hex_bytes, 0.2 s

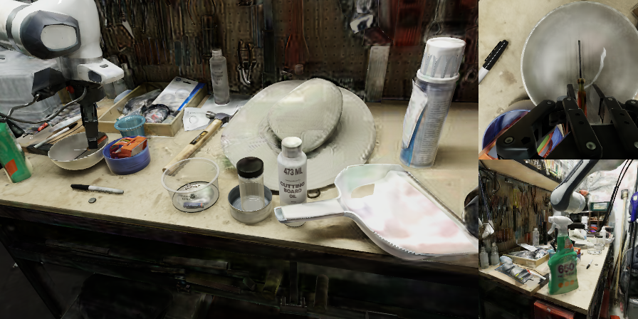R -406 399 717, -18 98 -9, -43 0 90, 26. Camera 449, -5 56 83, 100 8 0

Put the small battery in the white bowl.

8257F57488277E683FB2D
